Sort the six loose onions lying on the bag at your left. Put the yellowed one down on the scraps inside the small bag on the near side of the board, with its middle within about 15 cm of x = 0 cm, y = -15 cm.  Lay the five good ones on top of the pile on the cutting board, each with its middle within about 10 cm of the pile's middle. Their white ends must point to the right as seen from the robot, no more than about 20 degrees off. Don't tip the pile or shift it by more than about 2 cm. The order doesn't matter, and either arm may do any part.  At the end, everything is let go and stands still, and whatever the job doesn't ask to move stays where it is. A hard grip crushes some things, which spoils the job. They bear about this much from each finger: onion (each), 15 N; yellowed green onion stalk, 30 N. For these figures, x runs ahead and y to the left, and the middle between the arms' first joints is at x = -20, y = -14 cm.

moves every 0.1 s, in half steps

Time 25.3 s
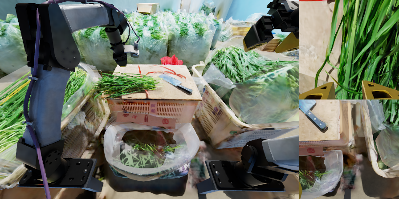C544 R585528341499588548600502498093 L459568398507595531519529406022

L415512462485458495500
L413506464487458494500
L412496468491456494500
L412492468493456493500
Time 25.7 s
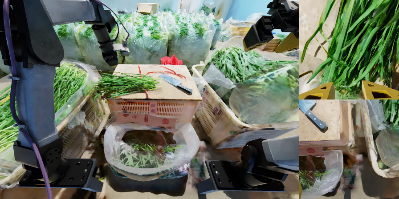C544 R585528341499588548600502498093 L446566393504596529536526410022

L412498466492456491500
L412502466492456491500
L410508467492454491500
L412510468492454491500
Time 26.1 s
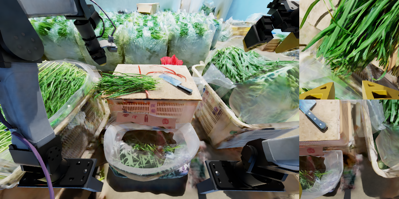C544 R585528341499588548600502498093 L432562388501596529555524420022

L412510468492454491500
L413510470494456491500
L413512470494456491500
L413514470494456491500
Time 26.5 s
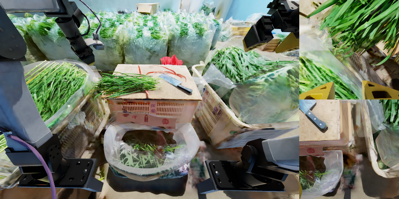C544 R585528341499588548600502498093 L418560384499596529571521433022

L413514472496456491500
L413516472496458491500
L411518475498458490500
L410518477498458492500
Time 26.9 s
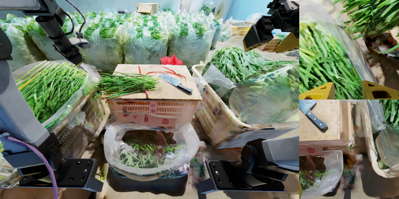C544 R585528341499588548600502498093 L404559380496596529583519448022

L412518478500458492500
L411520483500458492500
L409522485502460491500
L410522489503462493500
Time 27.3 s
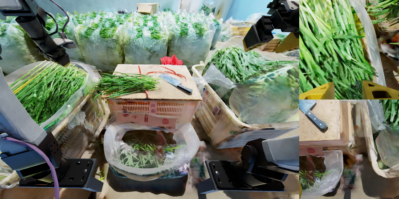C544 R585528341499588548600502498093 L390559375493596528592517465022

L411526493505462493500
L414528497505464493500
L436528504503472493500
L440534508501480496500
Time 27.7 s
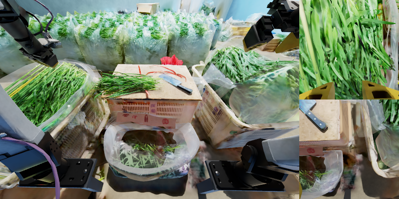C544 R585528341499588548600502498093 L379559372491595529597516480022

L445536513501486496500
L444538515499488496500
L442540517499490496500
L457542521497494496500
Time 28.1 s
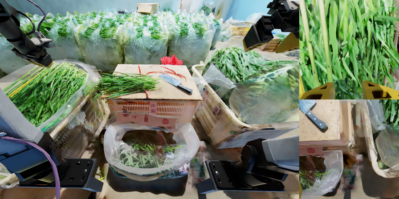C544 R585528341499588548600502498093 L373558371490595530598515485022

L465546519
L467544519
L463544517
L460544516
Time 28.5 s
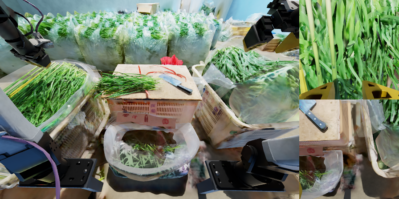C544 R585528341499588548600502498093 L370559372490595530598515486022

L460546516
L462546516
L467544517
L472544516
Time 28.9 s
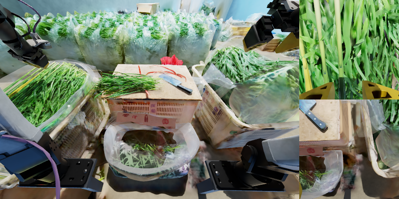C544 R585528341499588548600502498093 L368560372490595530598515486022

L478542514
L480542514
L480542514
L480542514
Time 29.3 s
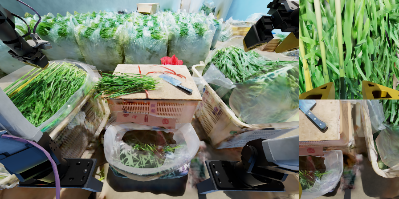C544 R585528341499588548600502498093 L367561372490595530598514486022

L482538514
L486526511
L493508507
L497496505
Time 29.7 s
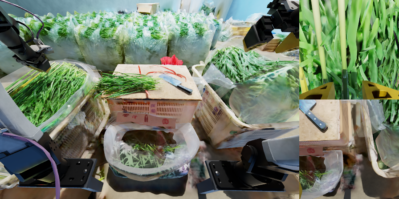C544 R585528341499588548600502498093 L365566373491596528598513486022

L498494502
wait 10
L498514500498500498500
L494526503495500497500
L491536506493502495500
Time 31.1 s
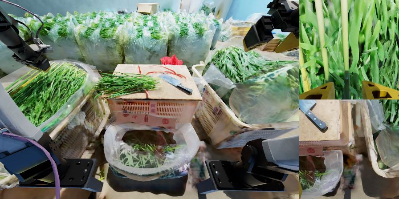C544 R585528341499588548600502498093 L365566374491596528598513486022

L491536508493502495500
L493530507493502497500
L497522505
L499518504496500499500
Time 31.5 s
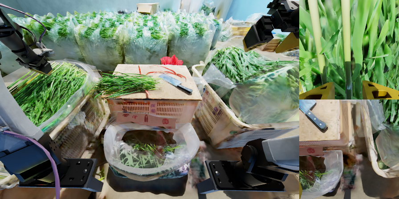C544 R585528341499588548600502498093 L364570374493596526598511485022

L499518504
L497524505495500497500
L497526507495500497500
L497522507
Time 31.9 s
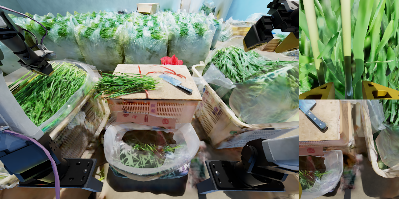C544 R585528341499588548600502498093 L363573375494597524598510485022

L499516504
L499510504
L501506504
L500508502
L500506502
L498506502
L500508502
L500506502
L500506502
L500506502
L500504502
L500504502
L500504502
L500504502
L500504502
L500504500
L500504500
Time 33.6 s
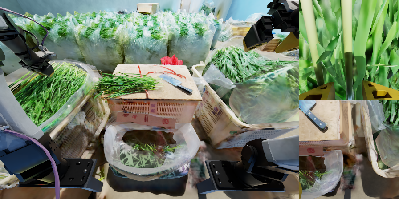C544 R585528341499588548600502498093 L363574375494597524598509485022

L500502500498500500486
L502500500498500500486
L504502497498500498493
L505502495
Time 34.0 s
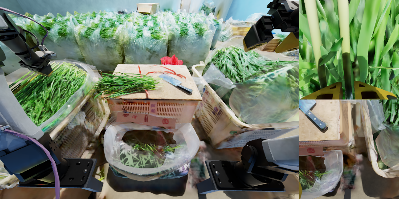C544 R585528341499588548600502498093 L363573376494597524598510485007

L503502493
L505502495
L505496493
L507490493500500500500
L506470489503500504500
L509452484507500505500
L511440482509500506500
L512428479512500508500
L512424479512500510500
L510422480514500509500
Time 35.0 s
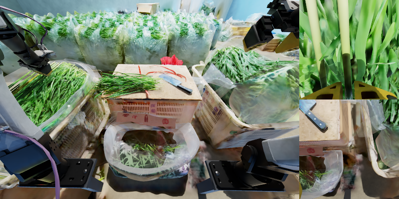C544 R585528341499588548600502498093 L363572375493597525598511485007

L509430482512500508500
L509440484509500506500
L509448486509500506500
L509448484507500507500
L509448484507500507500
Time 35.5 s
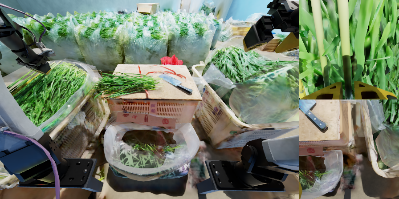C544 R585528341499588548600502498093 L363570375493596526598512485007

L507448484509500506500
L508452486507500507500
L506460489507500505500
L503476493
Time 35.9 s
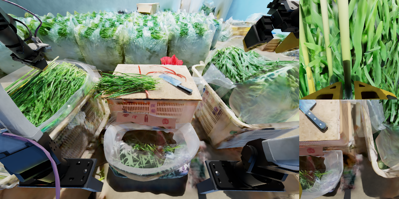C544 R585528341499588548600502498093 L364563374490595531598515486007

L501494494
L502506498
L502508498
L502506498
L502506498
L502506500
L500506500
L500504500
L498504500
L498504500
L498504502
L498504502
L498504502
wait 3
L513498502498504500500
L525492501498508500500
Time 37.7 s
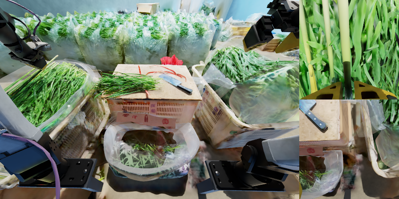C544 R585528341499588548600502498093 L364563373490595531598515485007

L545486503496516501500
L566480505494522503500
L585474510495528505500
L592468511497532507500
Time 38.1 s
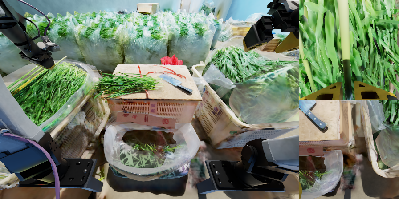C544 R585528341499588548600502498093 L374563376494596528596513474007

L589464507498532509500
L586462503498532511500
L584462504498532513500
L582464504500532512500
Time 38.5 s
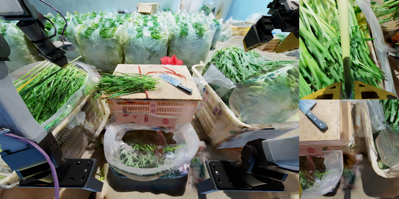C544 R585528341499588548600502498093 L389563379498597525589513457007

L581466507500532512500
L579468509503532514500
L577468509503532514500
L578470513503534514500
